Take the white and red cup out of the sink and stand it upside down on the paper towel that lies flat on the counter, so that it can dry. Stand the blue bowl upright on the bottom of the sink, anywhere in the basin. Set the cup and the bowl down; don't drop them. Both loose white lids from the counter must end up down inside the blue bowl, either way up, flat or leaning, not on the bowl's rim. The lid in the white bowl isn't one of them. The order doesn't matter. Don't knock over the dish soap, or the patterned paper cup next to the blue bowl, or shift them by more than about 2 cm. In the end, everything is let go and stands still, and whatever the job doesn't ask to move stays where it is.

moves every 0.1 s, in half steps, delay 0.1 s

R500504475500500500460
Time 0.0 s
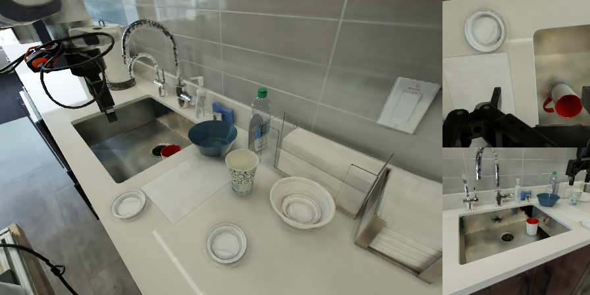C538 R422572376506599491439511578088e365468280

R502508452502498501460
R504530410503496503460
R504546374507492505460
R502584372513490505461
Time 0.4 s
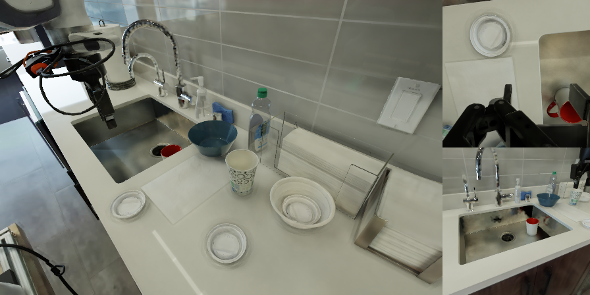C538 R423576368504599490438511578058e363469277

R497612382517488506471
R493638411517488506480
R491654435515488505489
R492638461511490504500
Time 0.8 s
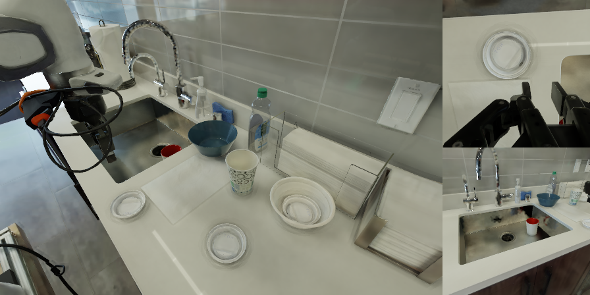C538 R424594354502600497434504575028e362469273

R495622479507492505500
R499578491505496504500
R501544498
R504518501
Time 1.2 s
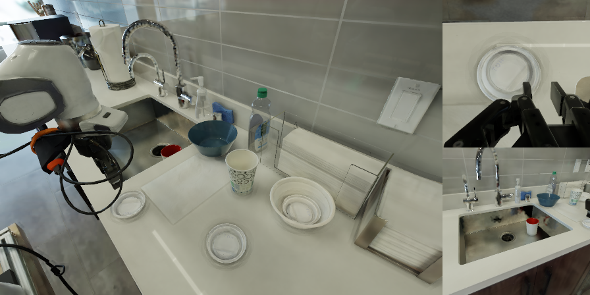C538 R423609351501600499432501573028e368468279

R504504501
R504498499
R503496499
R503496499
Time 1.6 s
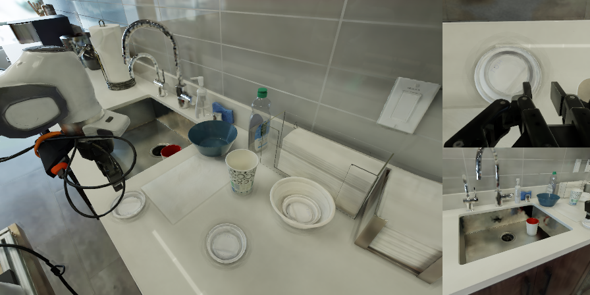C538 R423610352500600499432501573028e369468281

hold
hold
hold
hold
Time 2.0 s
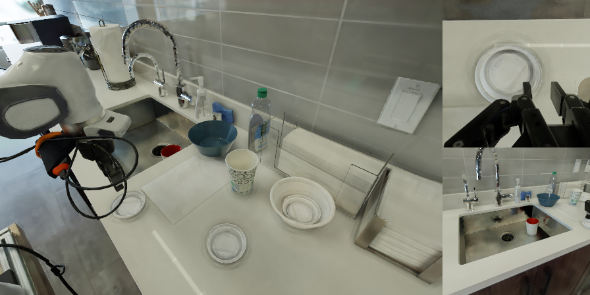C538 R423610352500600500431500573028e369468281

hold
hold
R497500497
R497502497
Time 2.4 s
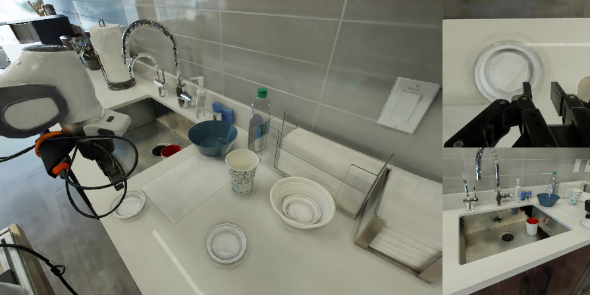C538 R423610352500600500431500573028e369468280

R497502497
hold
hold
hold
